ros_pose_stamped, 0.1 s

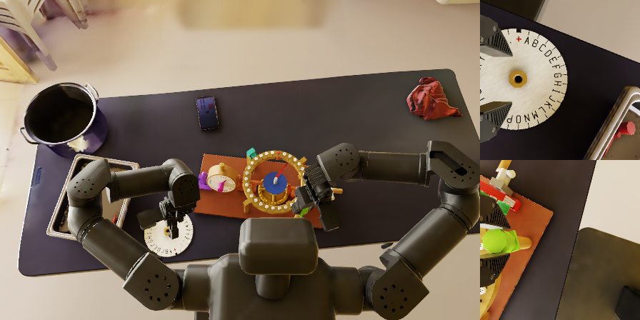R 275 -137 167, 0 -1 -100, -34 94 -1, 32. L 237 332 76, -10 24 -97, 92 39 0, 61. Camera -47 52 1351, 39 2 -92, 1 -100 -2
right_pose: {position: {x: 0.2755, y: -0.1375, z: 0.1671}, orientation: {x: 0.173, y: -0.985, z: 0.007, w: 0.001}}
right_gripper: {position: 0.0322}
left_pose: {position: {x: 0.2366, y: 0.3321, z: 0.0756}, orientation: {x: -0.548, y: -0.826, z: -0.072, w: 0.108}}
left_gripper: {position: 0.0605}

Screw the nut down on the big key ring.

right_pose: {position: {x: 0.2756, y: -0.1387, z: 0.1664}, orientation: {x: 0.029, y: -1.000, z: 0.008, w: -0.002}}
right_gripper: {position: 0.0000}
left_pose: {position: {x: 0.2367, y: 0.3321, z: 0.0756}, orientation: {x: -0.548, y: -0.826, z: -0.073, w: 0.108}}
left_gripper: {position: 0.0615}
